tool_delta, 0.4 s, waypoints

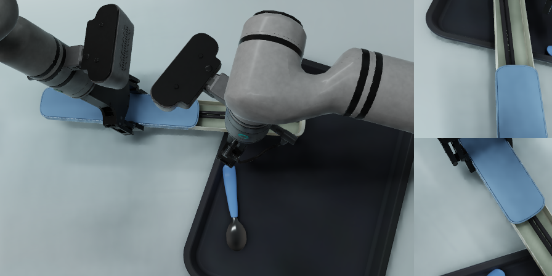R 47 728 175, -2 100 0, 57 1 82, 27. L -112 761 243, 42 91 -3, -7 0 -100, 50. Camera 826, 0 97 25, 100 0 0

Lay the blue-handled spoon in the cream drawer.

R470458504499499550501 L500500500500500500458
